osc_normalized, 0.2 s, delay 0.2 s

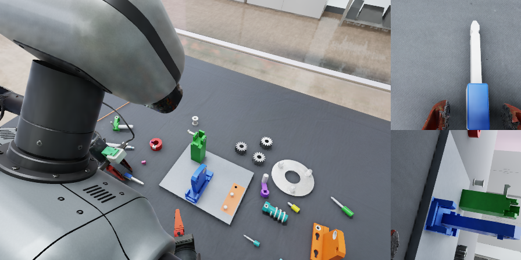R 164 -64 82, 72 62 -30, 22 20 95, 79. L 230 203 18, 3 -70 -72, -100 -4 0, 29. Camera 4 -197 696, 57 33 -76, 50 -87 0

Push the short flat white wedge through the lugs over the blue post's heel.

[0.000, 0.000, 0.000, 0.000, 0.000, 0.000, -0.86, 0.003, 0.001, -0.001, 0.002, 0.007, 0.006, 1.00]
